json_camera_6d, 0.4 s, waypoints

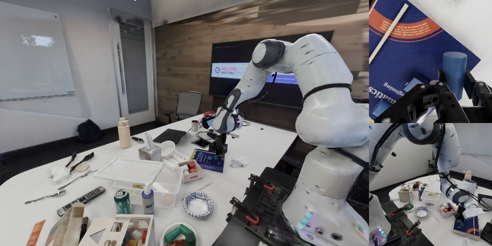R 234 228 1021, -3 95 31, 33 30 -89, 28. Camera 654, 3 -94 -34
{"arm": {"position": [0.234, 0.228, 1.021], "rotation": [0.944, -0.079, 0.320, 0.328, 0.305, -0.894], "gripper": 0.028}}

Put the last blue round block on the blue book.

{"arm": {"position": [0.234, 0.241, 1.046], "rotation": [0.953, -0.058, 0.298, 0.300, 0.344, -0.890], "gripper": 0.000}}
